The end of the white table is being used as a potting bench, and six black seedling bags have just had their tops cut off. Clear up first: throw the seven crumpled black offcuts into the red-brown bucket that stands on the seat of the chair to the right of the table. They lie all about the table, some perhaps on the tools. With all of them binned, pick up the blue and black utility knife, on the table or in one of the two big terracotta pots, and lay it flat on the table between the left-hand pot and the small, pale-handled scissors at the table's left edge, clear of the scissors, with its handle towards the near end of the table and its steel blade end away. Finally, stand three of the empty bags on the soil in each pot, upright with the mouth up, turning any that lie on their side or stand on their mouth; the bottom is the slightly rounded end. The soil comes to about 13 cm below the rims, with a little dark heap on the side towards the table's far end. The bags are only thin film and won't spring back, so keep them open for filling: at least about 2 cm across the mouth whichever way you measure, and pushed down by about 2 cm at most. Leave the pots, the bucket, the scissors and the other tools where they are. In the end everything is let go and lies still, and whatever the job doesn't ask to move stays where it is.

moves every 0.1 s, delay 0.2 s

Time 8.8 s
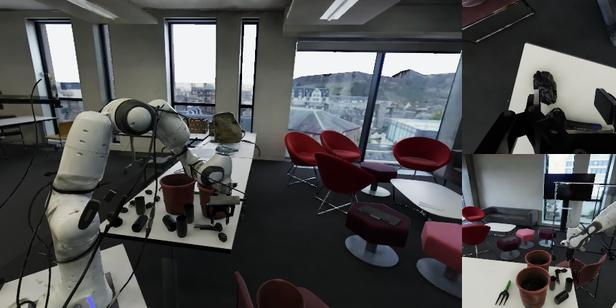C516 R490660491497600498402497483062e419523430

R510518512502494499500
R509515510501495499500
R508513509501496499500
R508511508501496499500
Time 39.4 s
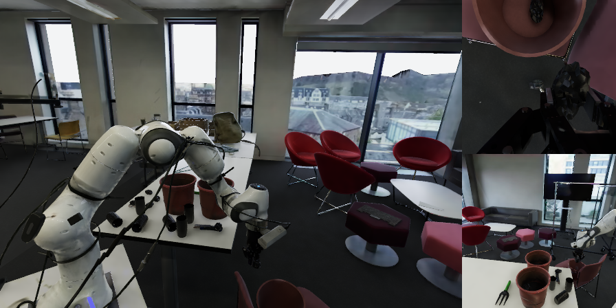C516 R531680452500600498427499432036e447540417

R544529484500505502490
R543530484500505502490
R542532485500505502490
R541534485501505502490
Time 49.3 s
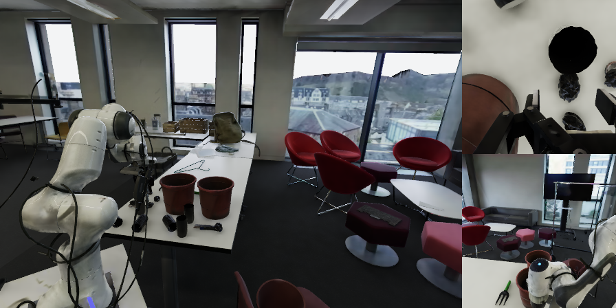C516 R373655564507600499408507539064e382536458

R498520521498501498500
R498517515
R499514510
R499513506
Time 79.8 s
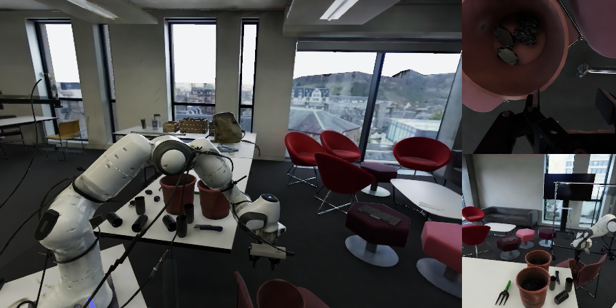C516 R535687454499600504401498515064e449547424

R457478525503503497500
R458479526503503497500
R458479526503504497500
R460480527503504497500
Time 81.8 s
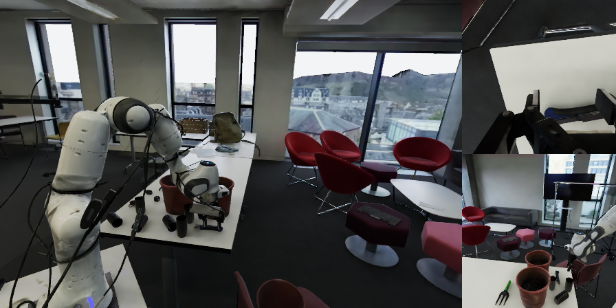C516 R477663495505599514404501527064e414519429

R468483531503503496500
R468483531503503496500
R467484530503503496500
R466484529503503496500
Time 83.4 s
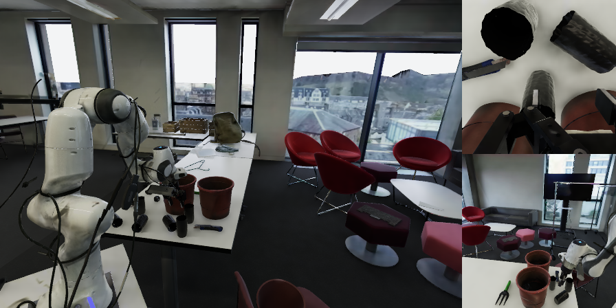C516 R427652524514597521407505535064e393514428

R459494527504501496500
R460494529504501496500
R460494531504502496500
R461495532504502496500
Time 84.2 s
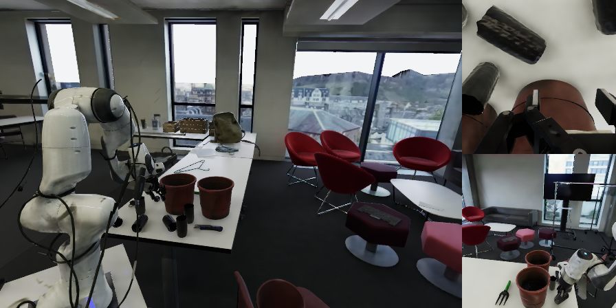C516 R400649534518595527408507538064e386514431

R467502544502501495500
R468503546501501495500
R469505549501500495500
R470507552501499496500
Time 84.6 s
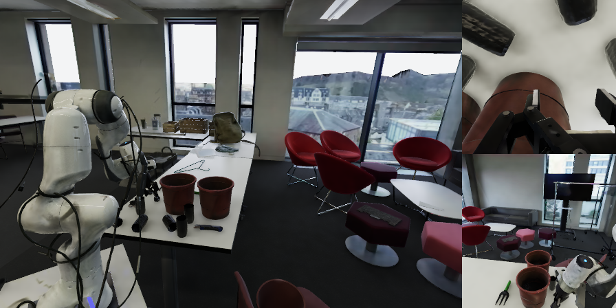C516 R389648543520594528408508539064e382516435

R470509554501498496500
R474513556501498497500
R476516558500497497500
R479518559500497498500
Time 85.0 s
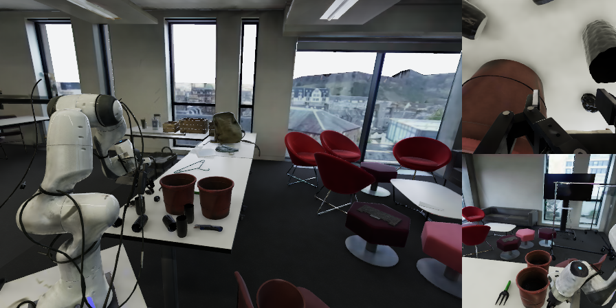C516 R380649554522593529408510537064e379521442

R483522560500496499500
R487524561499494499500
R490526561499493500500
R496528561498493501500
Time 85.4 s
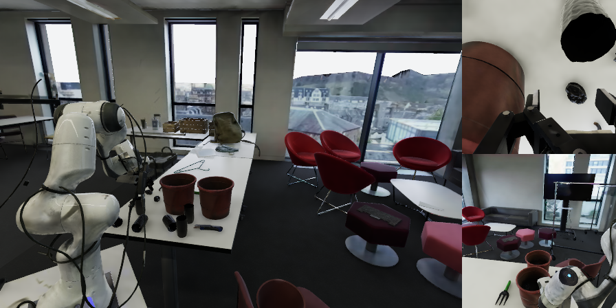C516 R376652567522593531407511535064e377528451

R499529558499493501500
R502528553499493501500
R501526546499494501500
R500524538499495501500
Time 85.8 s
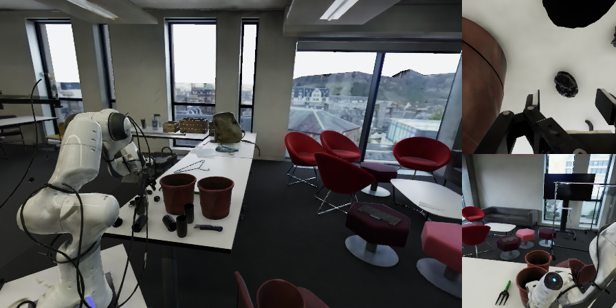C516 R376658580520593531405510529064e377538460

R500522531499496501500
R499520525499496501500
R499517521499497501500
R499515519499497501500
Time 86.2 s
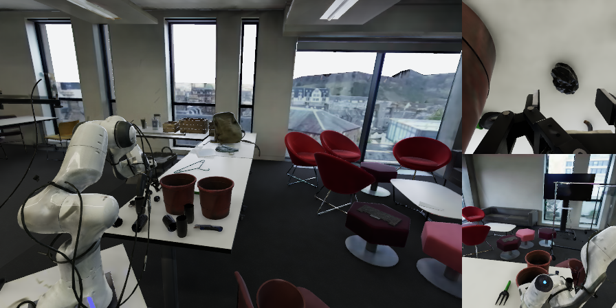C516 R377664587518593531404510526064e379546466

R499514518
R499514517
R499513516
R498511514
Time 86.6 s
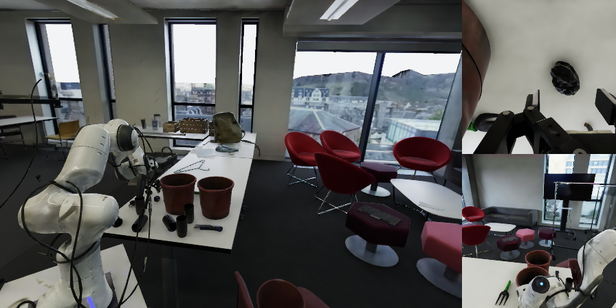C516 R378666589518593531404510525064e379549467

R498510512
R498508511
R498507510
R498506509
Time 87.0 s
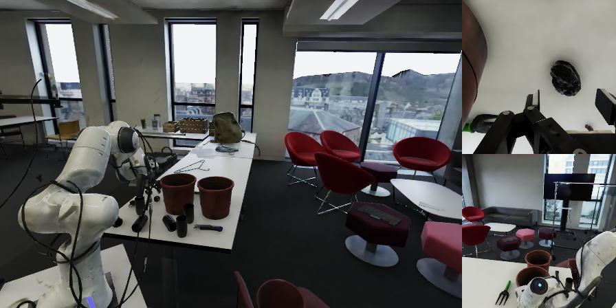C516 R378668590518593532404510525064e379550469

R497506509
R497505509
R498505508
R499503507
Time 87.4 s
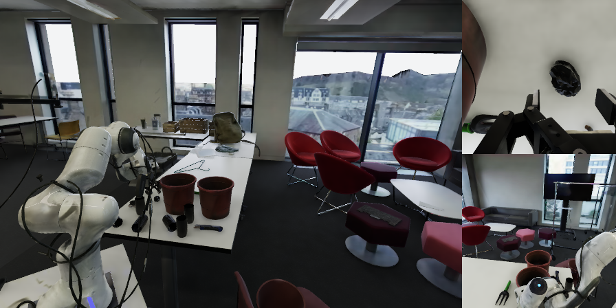C516 R377669591517594531403510524064e380552469

R500502505
R499500502
hold
R499498499
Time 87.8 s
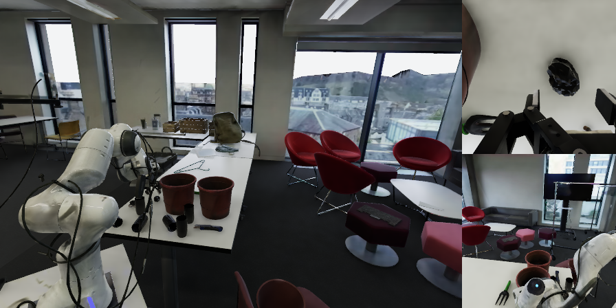C516 R378670593517594531403509524064e380554470

R500498498
R500499498
R500499498
R500499498
R500499498
R500499498
R500499498
R502510503500506500500
R504522509500511500500
R505529512500511500500
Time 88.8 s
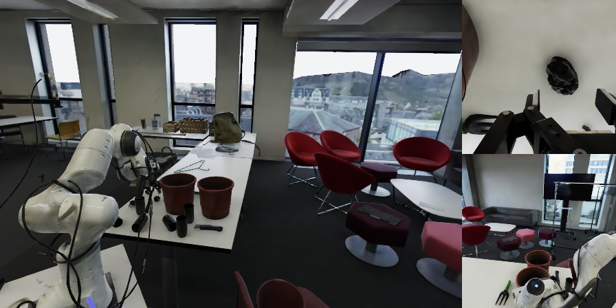C516 R377670593516594531403509524064e380555471

R505532515502509500500
R505527515502506499500
R505520513503505499500
R504514512503504499500
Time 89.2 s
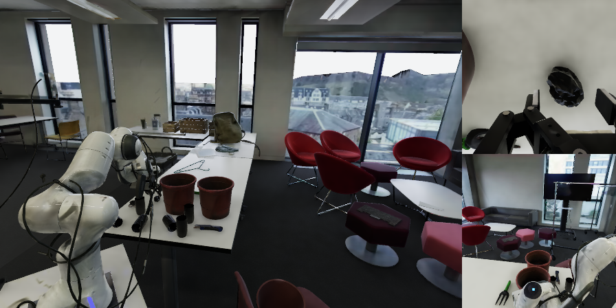C516 R378677593518594528405509530064e380559473

R503510511503503499500
R502508510503503499500
R502506509503503499500
R501503508503503499460
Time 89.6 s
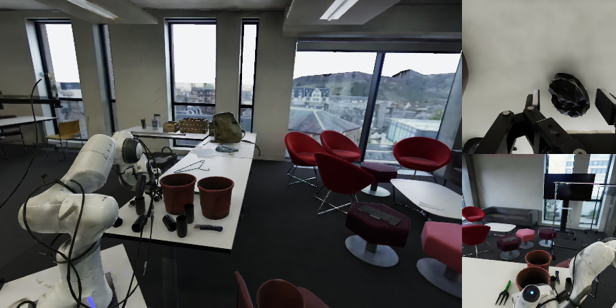C516 R379681594518594527405509531064e380563474

R501500507503502499460
R501500507503502499460
R501500506503502499460
R501500506502502499460
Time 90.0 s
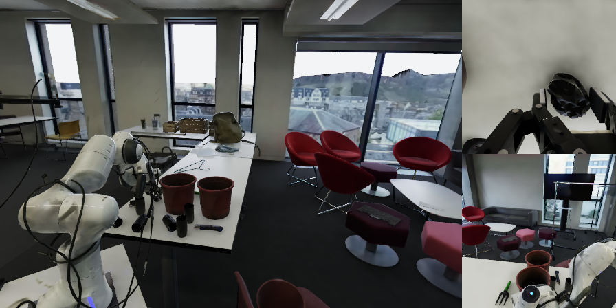C516 R379681594518594528406509531040e379564474

R502500505502502499463
R499478497502503499463
R496456489502503498463
R494442473501504496490
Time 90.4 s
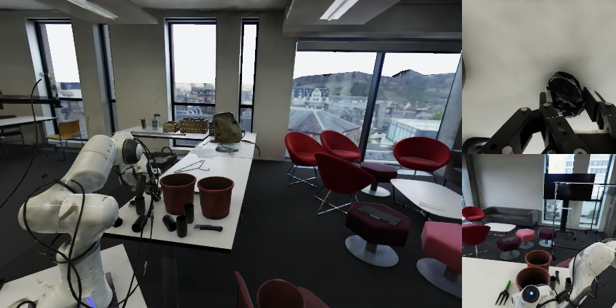C516 R379680595518594528405509531037e379561473

R494436455500505494490
R498439439499505493490
R502444430498504493490
R510456429498503494490
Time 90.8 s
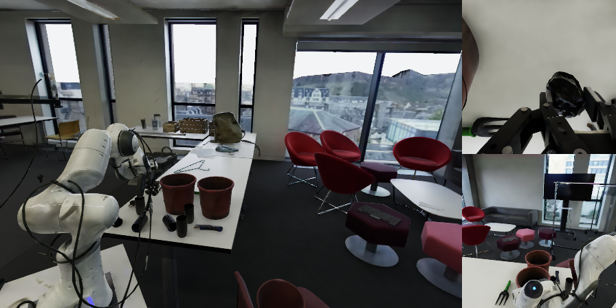C516 R375664590521593529406511533037e377550467

R515464432499502496490
R517471436500502497490
R519478440500501498490
R519482443501499499490
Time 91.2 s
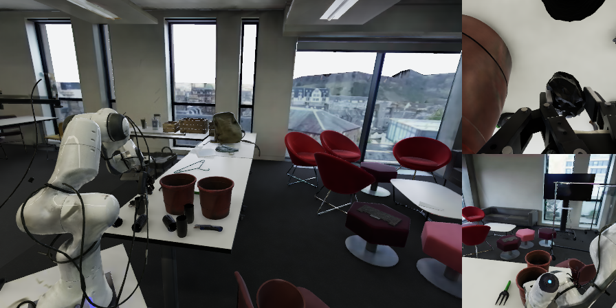C516 R377652571526593525407517532037e376533455

R518485445
R522488447502497501490
R525491449502496502490
R527492451502495503490
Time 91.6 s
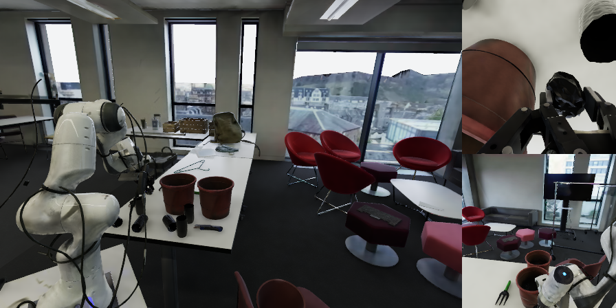C516 R382649558527594523407519531037e378524446

R531493454502494503490
R533494456502493504490
R534495458501493504490
R536495461501493504490
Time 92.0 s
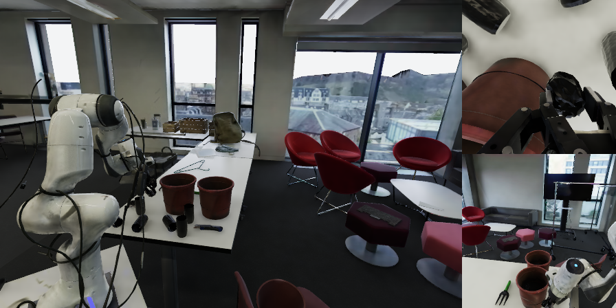C516 R390648546524594523405517527037e382518438

R536496463501493504490
R536496466501493504490
R538496469501493504490
R540495473501494504490
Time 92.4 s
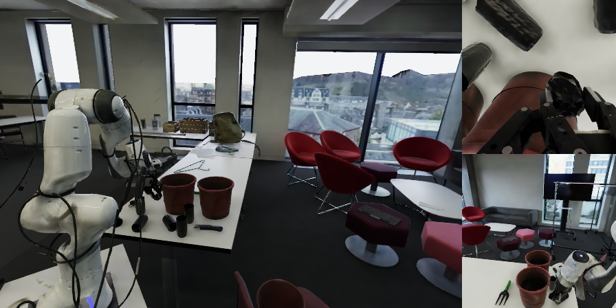C516 R402648535520595522403515521037e386515431

R541495475501494504490
R542495478501494504490
R542496479501493503490
R541496481502493503490
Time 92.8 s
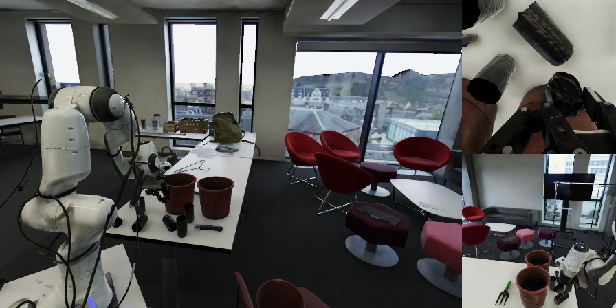C516 R415648527515597520402512515037e389513427

R542497482502494502490
R543497482502494502490
R544497483501494501490
R544498483501494501490
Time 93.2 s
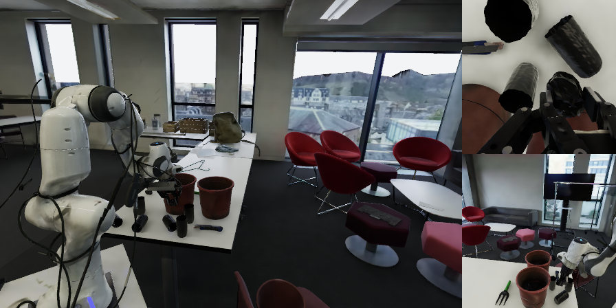C516 R428648521510598519401508509037e392512424

R544499482500494501490
R544500481499495501490
R544503481499495501490
R545505482499495501490
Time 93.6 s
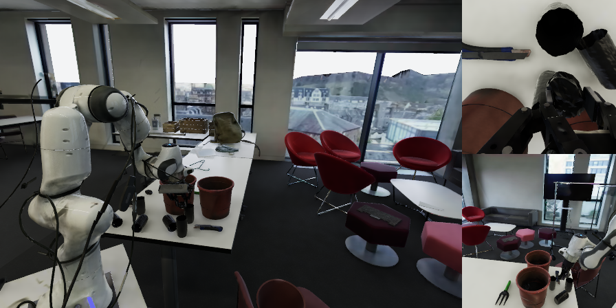C516 R441648515507598519400507503037e395512423

R546507483499495501490
R547511483498495501490
R547514483498495500490
R547515483498495500490
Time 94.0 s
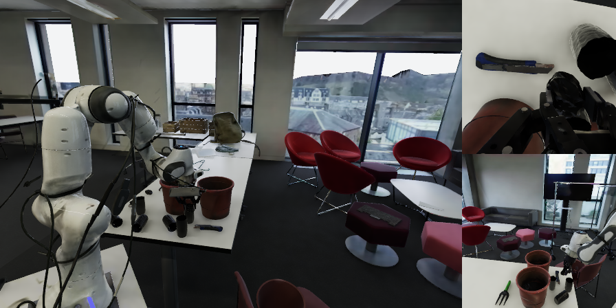C516 R454650507504598518400505496037e399513423

R547517481498495500490
R548518480498495501490
R548518480498495501490
R548518480498495500490
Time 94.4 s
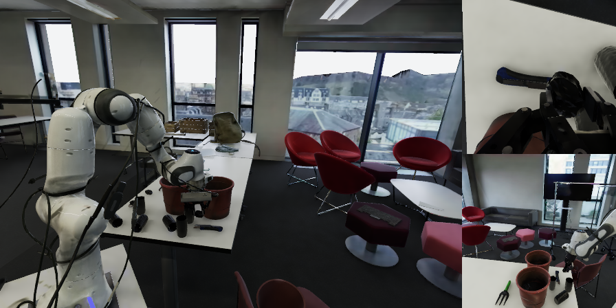C516 R465654501503599516400504491037e404515425

R548519480499495500490
R547519479499496500490
R547519479498496500490
R547519478498496500490
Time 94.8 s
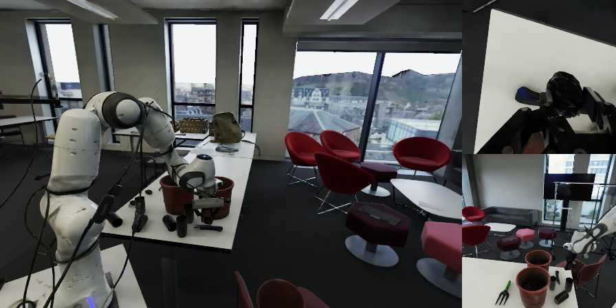C516 R477658494501599514401503485037e410517427

R547519479498495500490
R548520478498495500490
R549520477498495500490
R549520476499496500490
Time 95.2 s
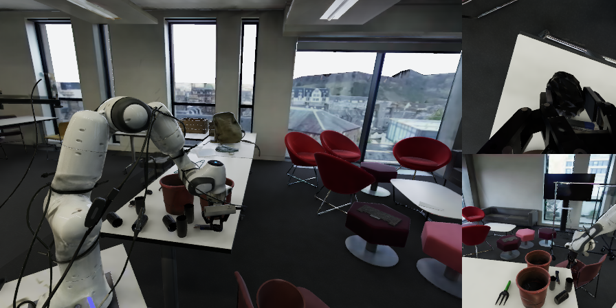C516 R488663486500599512402502480037e417521428

R549520476499496499490
R549521476498496499490
R548521476498496499490
R548521476498495499490
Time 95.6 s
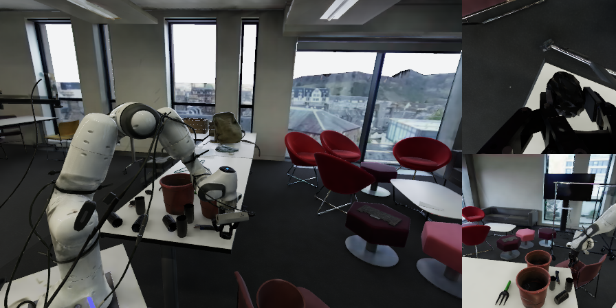C516 R499668479499599510403502475037e424525429

R549521475498495499490
R549521474497495499490
R550522473497495499490
R550523472497495499490
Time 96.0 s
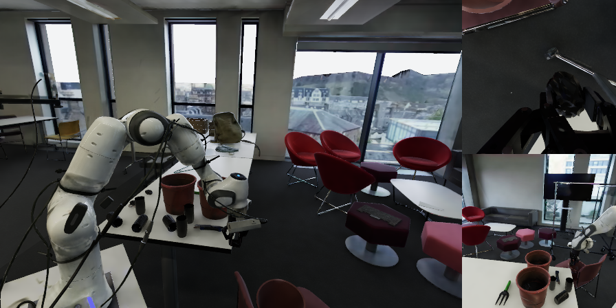C516 R510673472498600509405501470037e432530429

R550524472497495499490
R550524471496495499490
R550525471496494499490
R550525471496494498490
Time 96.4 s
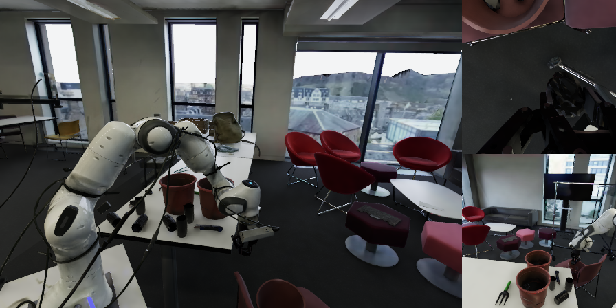C516 R522679464497600508406500465037e439537428

R551525471496495498490
R551525470496495498490
R550525470496495498490
R550526470496495498490
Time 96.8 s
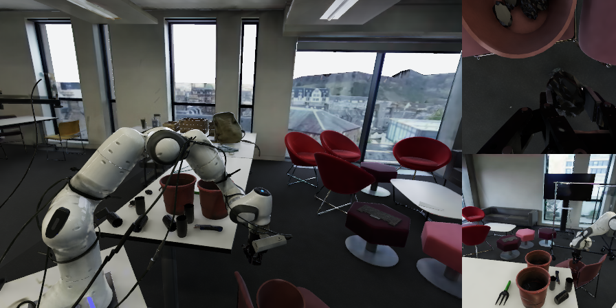C516 R533684457497600505408500460037e446545426

R550527470496495498490
R550528471496495498490
R549532472496495498490
R546534474496495498490
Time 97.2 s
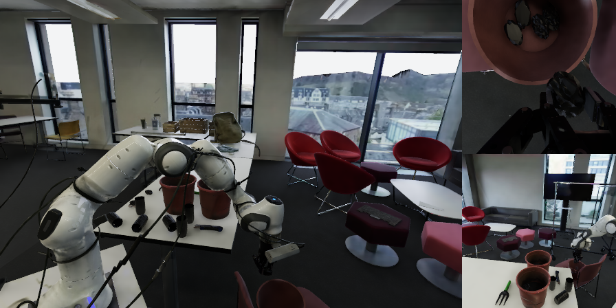C516 R543690449497600503410499456037e453554424

R541533476496496498490
R536530480497496498490
R529527485497497498490
R523524489498498498490
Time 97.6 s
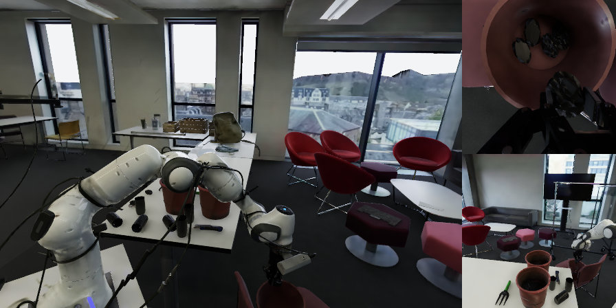C516 R552699443497600502412498452037e458564422

R518521492498499498490
R515519493498499498490
R513516493498500498490
R513514492
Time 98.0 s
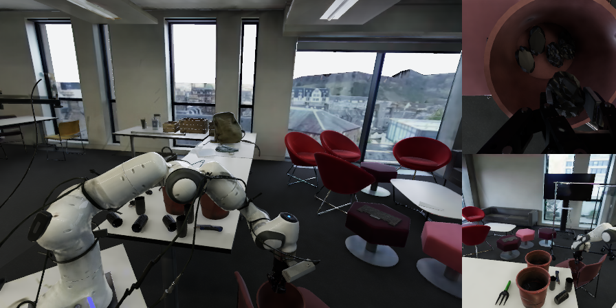C516 R555704442497600501413498451037e460571421

R512513491
R512511491
R511510492498500498527
R511509493498500498527
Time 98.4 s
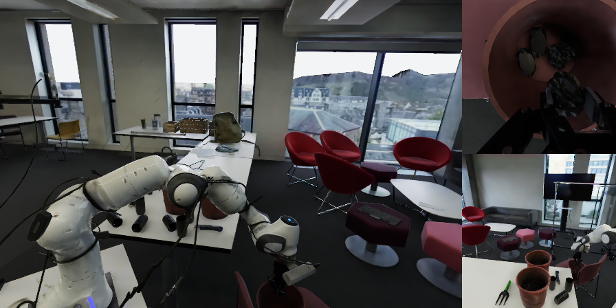C516 R556707442497600501413498451036e461575421

R510507493498500498527
R510506493498500498520
R509504493498500498510
R509504493
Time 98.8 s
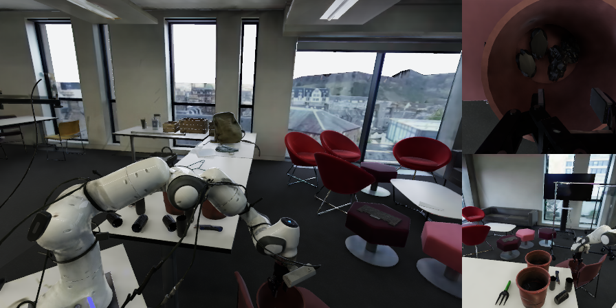C516 R556709442497600501413498451063e461576421

R509503493
R509503493
R508503493
R506503495
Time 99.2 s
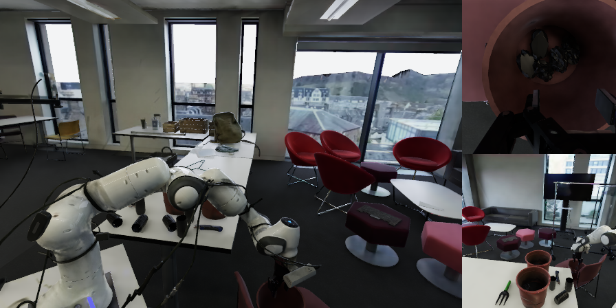C516 R557709441498600500413498450064e461577421

R504502498
R502501500
hold
hold
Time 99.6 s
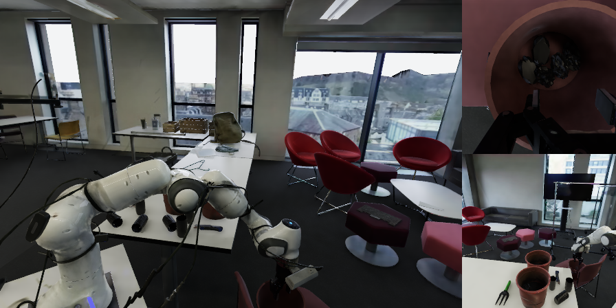C516 R559710440499600499413498450064e462578420

hold
R499499502
R499500501
R499500501
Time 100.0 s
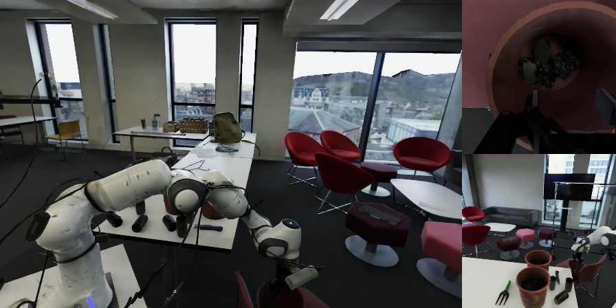C516 R559710440499600499413499451064e462578420

R499500501
R499500501
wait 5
R493480504
R488460508
R473448518500499500500
R459441525
R449449527500498501500
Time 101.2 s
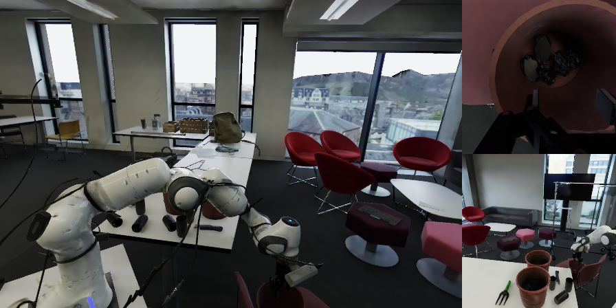C516 R558704442500600499413499451064e460573422

R445458525
R446466520
R449471517499499501500
R451472516
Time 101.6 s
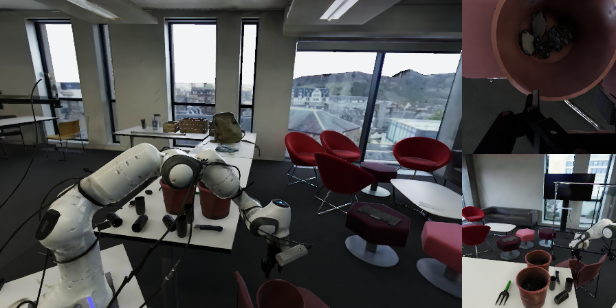C516 R547692453499600499414499449064e454558426

R452472517500499500500
R452472518500499500500
R452473518
R453473518500498500500
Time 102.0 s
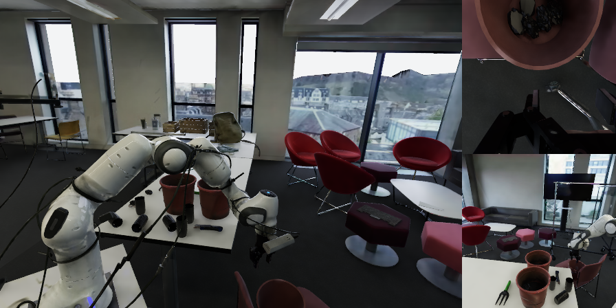C516 R535686460498600499415498448064e448548428

R453474517
R453474517
R453475516500499500500
R452475516500498500500
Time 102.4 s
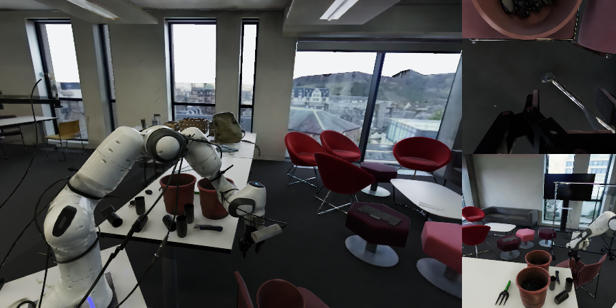C516 R523680467498600498416498446064e441540430

R452476516
R453476516
R453476515501498499500
R453476515
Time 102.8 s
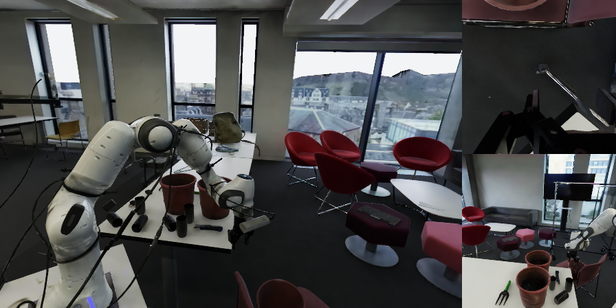C516 R511675474497600498417497445064e434533431

R454476514501498499500
R454476514500498499500
R454476514500498499500
R454476514500498499500
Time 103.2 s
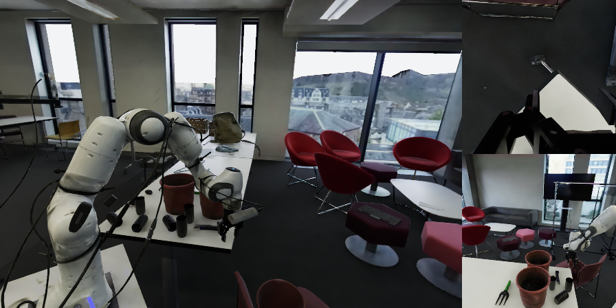C516 R499670481498600498418497443064e426528431

R453477513500498500500
R453477513501497500500
R454477512
R453477511500497500500
